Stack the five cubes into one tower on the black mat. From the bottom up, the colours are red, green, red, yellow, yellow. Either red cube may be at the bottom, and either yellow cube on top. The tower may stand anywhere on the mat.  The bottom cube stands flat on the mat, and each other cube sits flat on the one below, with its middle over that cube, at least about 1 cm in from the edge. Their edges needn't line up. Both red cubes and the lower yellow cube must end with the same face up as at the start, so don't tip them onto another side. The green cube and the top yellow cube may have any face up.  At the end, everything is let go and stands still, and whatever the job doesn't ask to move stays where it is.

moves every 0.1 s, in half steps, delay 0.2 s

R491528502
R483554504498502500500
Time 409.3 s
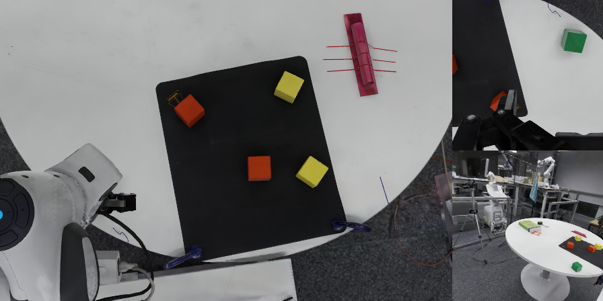C580 R443709264502599512400502503086e464627140

R465604510496506501500
R449644515493510503500
R441670517489512504500
R438684519485514505500
R436688520483514504500
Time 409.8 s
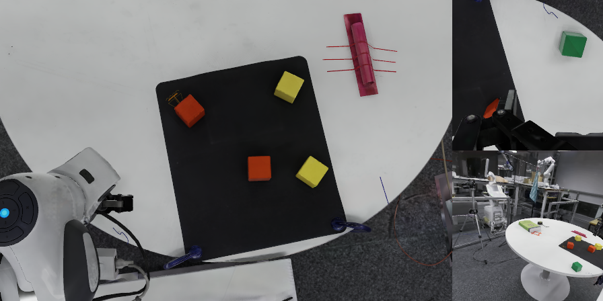C580 R438726265502599510400502505086e462622150

R433688522483516504500
R431686523485514505500
R431680523487512505500
R441648525489508504500
R453616528491506502500
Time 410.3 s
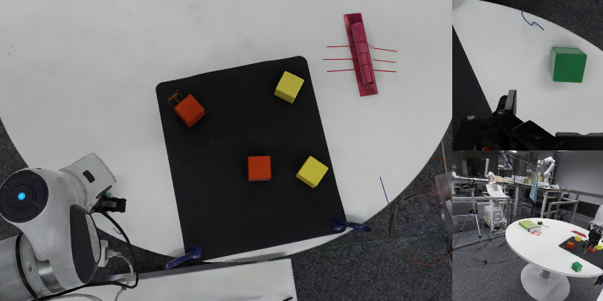C580 R429755266501600504401501512086e455613180

R467572527495504503500
R480538524
R489512520
R494500517
R496494516
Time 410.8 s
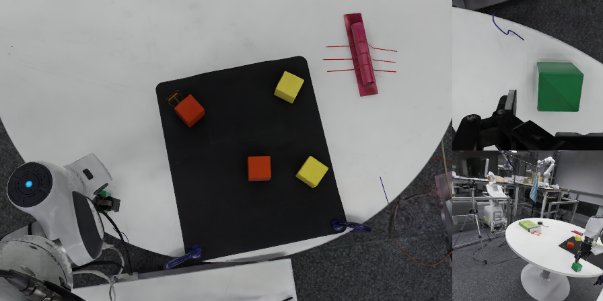C580 R423774268500600499401500514086e450615209

R497494514
R500496510
R501498506
hold
hold
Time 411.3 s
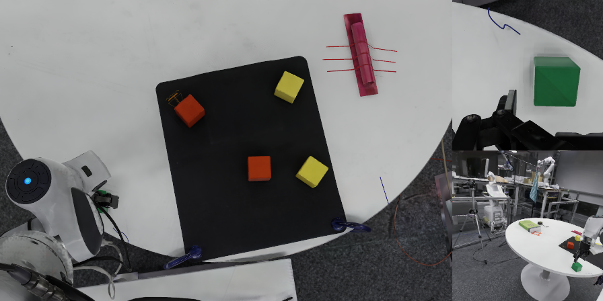C580 R422773270500600500401500515086e450615210

hold
hold
R498520500
R498542502
R498562500
R500574500
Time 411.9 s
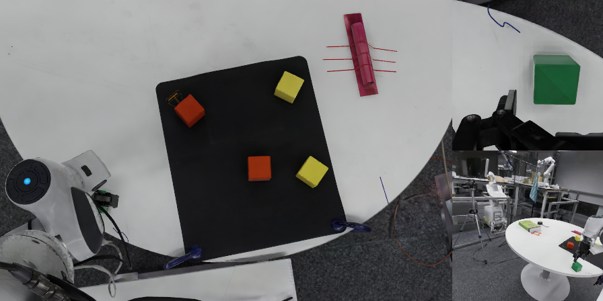C580 R422774270500600501401500514086e450616213

R498570502
R495560503
R495540503
R495524503
R497510503
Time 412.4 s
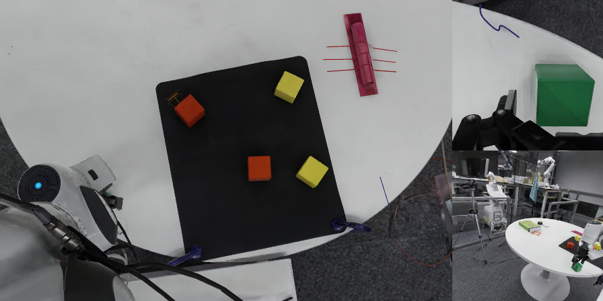C580 R422783269499600500401499515086e449620223

R499504504
R501502504
R503502503
hold
hold
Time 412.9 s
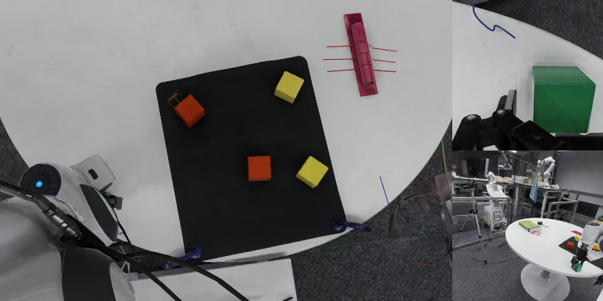C580 R422785270499600500401499515086e448622226

hold
hold
hold
hold
R500500500500500500460
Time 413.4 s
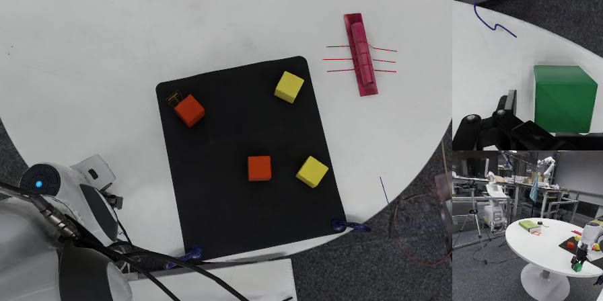C580 R422785270500600500401500515086e447622226

R500500500500500500460
R500500500500500500460
R500500500500500500460
R500500500500500500460
R500500500500500500460
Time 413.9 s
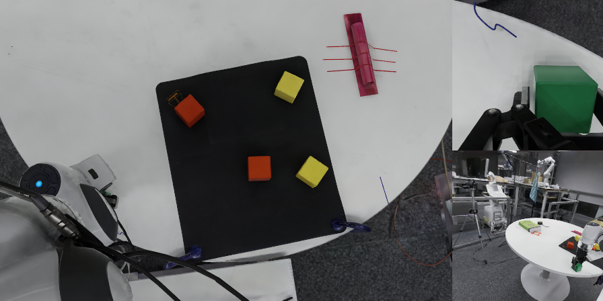C580 R422785270500600500401500515052e447622226

R500500500500500500460
R500500500500500500460
R514482503500500500460
R528464504
R573444513
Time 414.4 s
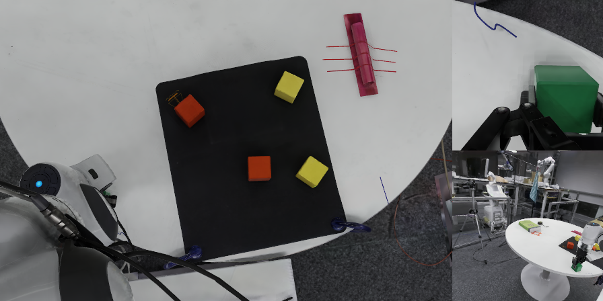C580 R422785270500600500401500515051e449622225

R619426519498498498490
R658420520499494496490
R675420513499490496490
R677430508499486496490
R670438502498484498490
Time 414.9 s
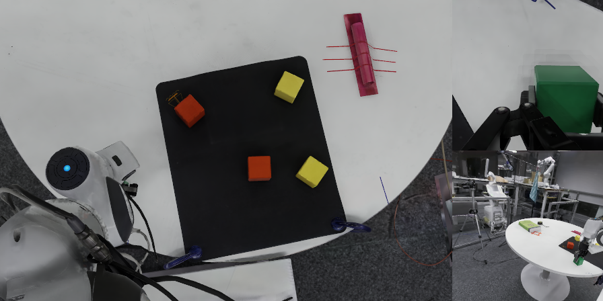C580 R440778277499600500401499515051e456618219

R667446503498484498490
R665452505498484500490
R664458509498484500490
R662462517498484502490
R661468520495484503490
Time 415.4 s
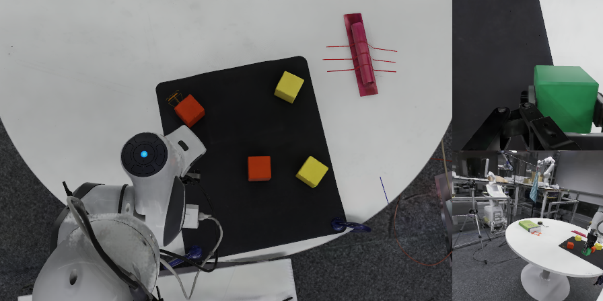C580 R469771280501600501400501508050e462615211

R661472524495484503490
R650484526495488503490
R642496526497490505490
R610508523497492505490
R580514518497494505490
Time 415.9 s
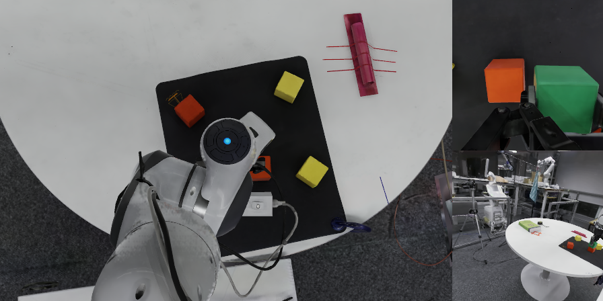C580 R501765285503600502400503501050e469616211

R540512513497496505490
R512508509496496507490
R499500506496496507490
R493496503497496505490
R494494501499496506490
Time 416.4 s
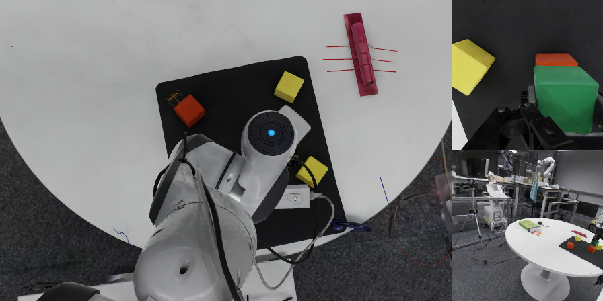C580 R515767287503600501400503499050e474618217

R492494498499498506490
R492494500
R494494501
R496494499
R498496498
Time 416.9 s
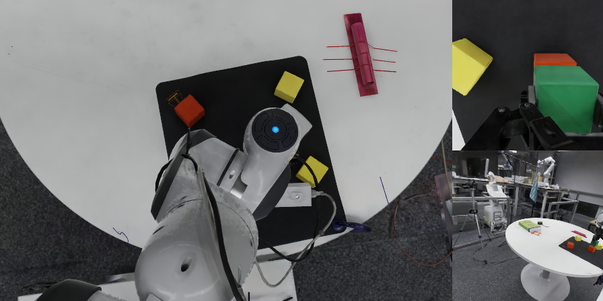C580 R514767288500600500400500498050e475619218

R501496496
R501496496
R498496498
R498496498
R498496498
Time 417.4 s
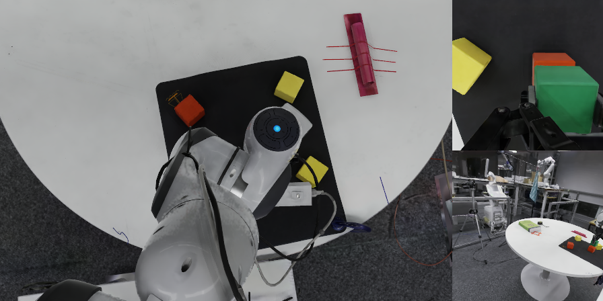C580 R514767288500600500400500498050e475619217

R498498498
hold
hold
hold
hold
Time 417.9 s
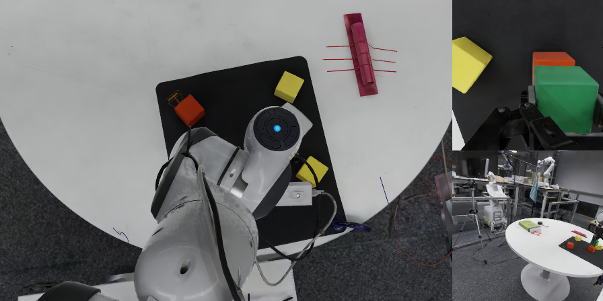C580 R514767288500600500400500498050e475618217

R498510498
R500518500
R502524500
R503530503
R505534507
R506536510
R508532512
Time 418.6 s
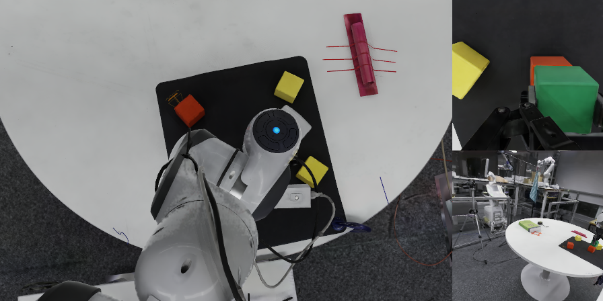C580 R513768286499600499400499498050e475619218

R509526512
R509520514
R509516514
R509516514
R509516514
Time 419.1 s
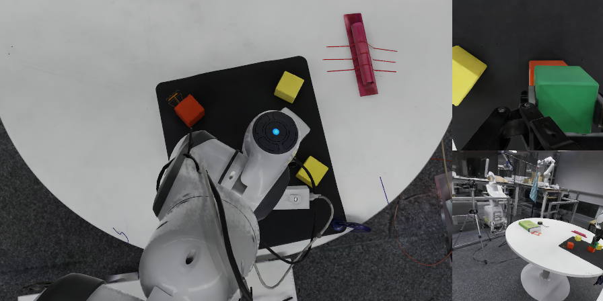C580 R513770286499600498400499498050e476620219

R508516512
R506512510
R505508507
R505502507
R503500505
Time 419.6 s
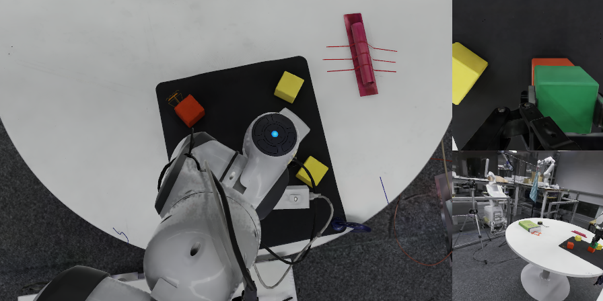C580 R514772287500600500400500498051e476620221

hold
hold
hold
hold
R498502498498498500536
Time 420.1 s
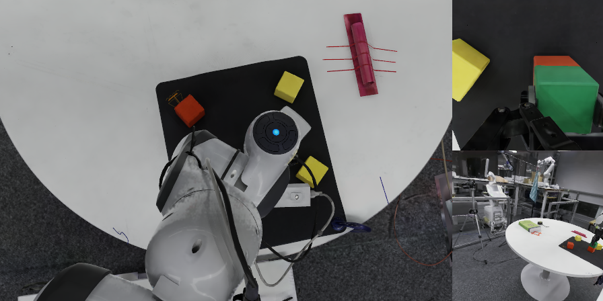C580 R515772288500600500400500498051e477621221

R498502498498498500536
R498502498498498500536
R498500500500500500528
R497470503500500500519
R495440505500500500509
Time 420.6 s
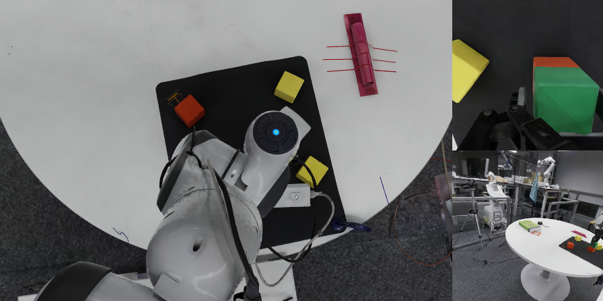C580 R514773287500600500400500498073e477621221

R470414524500490500500
R442394538498480500500
R403420566498454500500
R376456585498434500500
R364508592496420499500
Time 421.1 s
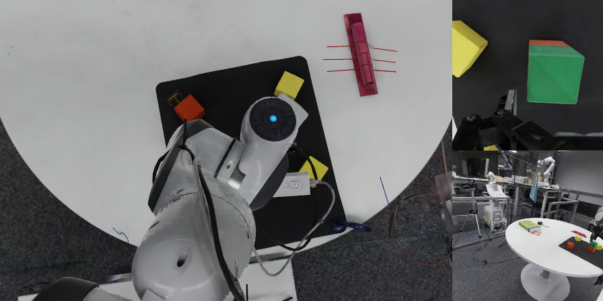C580 R509762295500600501401500489086e473619219

R366546594494414499500
R380570596494420499500
R391582600496430499500
R418570588498454498500
R440556574498474498500
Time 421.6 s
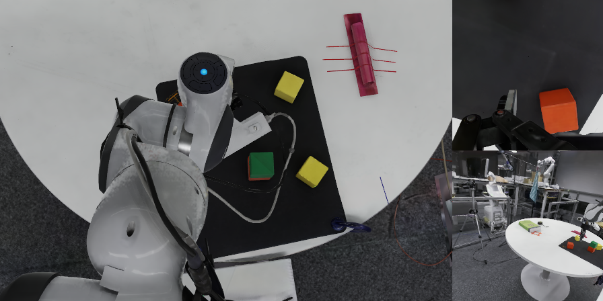C580 R485765311499600500416499446086e469621225

R470534549501488496500
R491514529501494496500
R503502515
R506496508
R507496504
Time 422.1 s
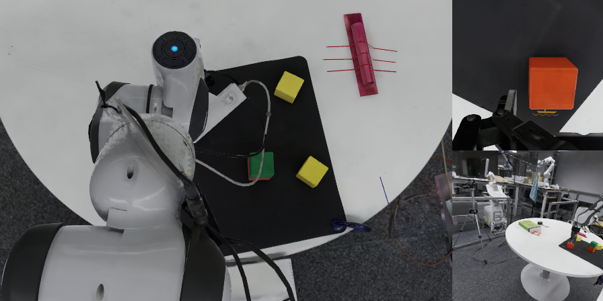C580 R474774321498600499425498433086e469629237

R506496501
R506498499
R504498499
hold
hold
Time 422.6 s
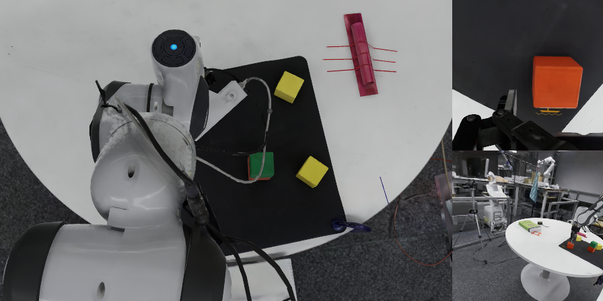C580 R475774322500600500426499433086e469629237

hold
hold
hold
hold
hold
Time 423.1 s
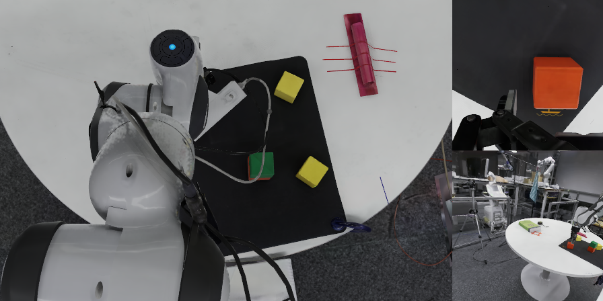C580 R475774322500600500426500433086e469629238

R498514500
R497532497
R497550497
R495564495
R495564495
R497556497
R498538500
R499522504
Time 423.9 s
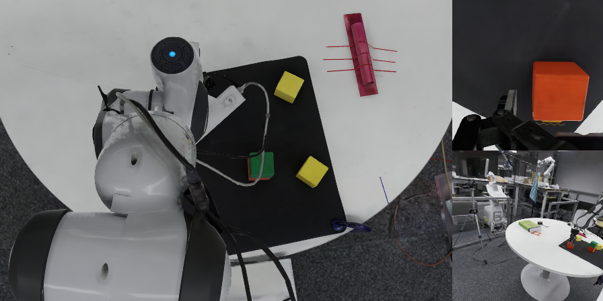C580 R474781321501600500426500433086e470632241

R501512506
R501508506
R499508504
R499510504
R500510502
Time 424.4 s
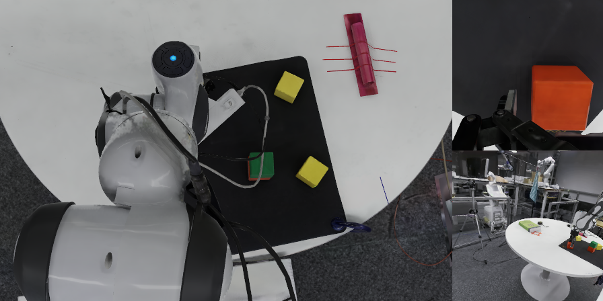C580 R474783321500600500426500433086e470633242

R500508502
R500506502
hold
hold
hold
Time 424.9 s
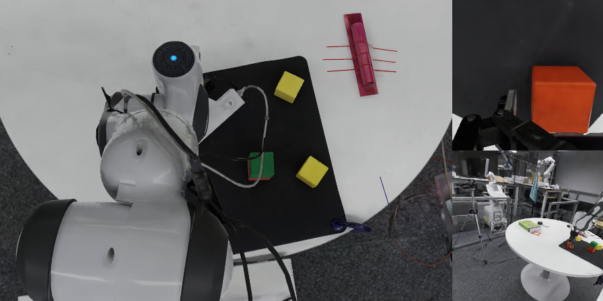C580 R474784321500600500426500433086e470634243

hold
hold
R500498500500502500460
R500498500500502500460
R500498500500502500460
R500498498500502500460
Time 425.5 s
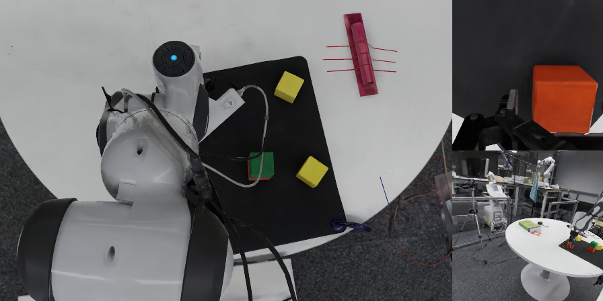C580 R474784321500600500425500433078e470634243

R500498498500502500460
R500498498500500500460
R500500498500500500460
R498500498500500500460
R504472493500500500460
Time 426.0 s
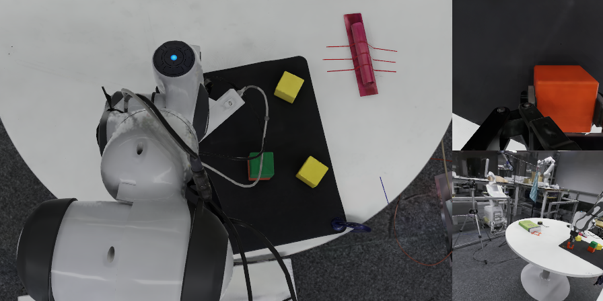C580 R474784322500600500425500434051e470634243

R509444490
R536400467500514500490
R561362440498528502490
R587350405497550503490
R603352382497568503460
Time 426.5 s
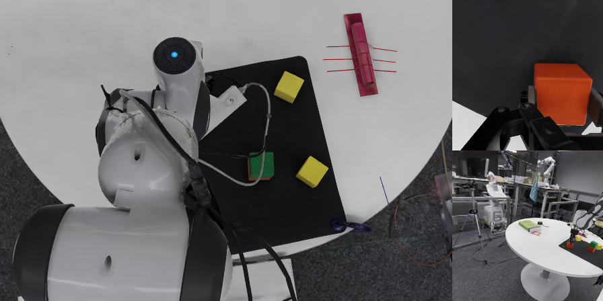C580 R477779323501600501423502436050e470631239

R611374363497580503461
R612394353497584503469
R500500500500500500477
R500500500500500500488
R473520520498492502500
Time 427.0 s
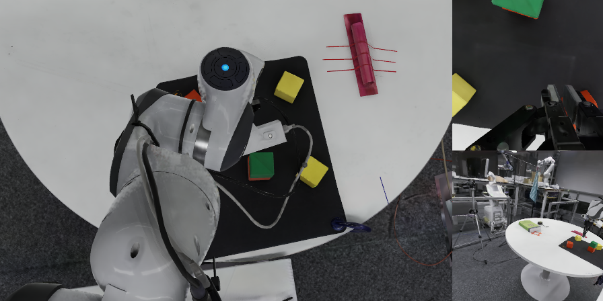C580 R501755306503600502404503474002e469619220

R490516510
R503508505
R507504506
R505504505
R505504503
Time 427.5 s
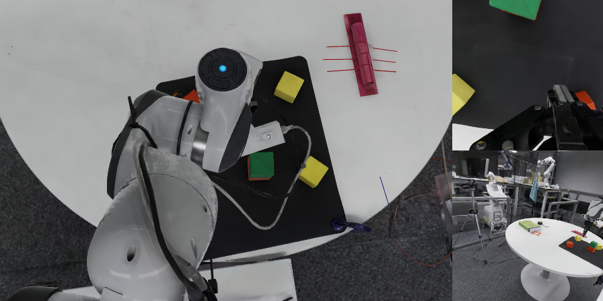C580 R497757308502600501405503470000e469619219

R503504503
R503504503
hold
hold
hold
R496498499
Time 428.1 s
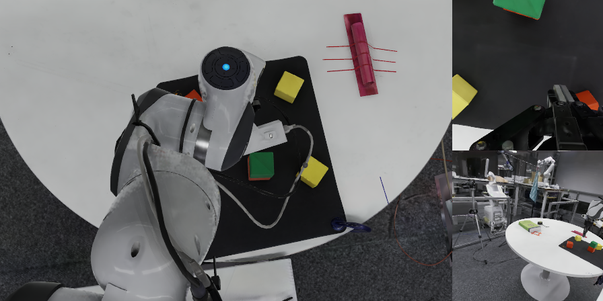C580 R498757309502600501404503471000e470619220

R497498497
R498498498
hold
hold
R486510509500492500540
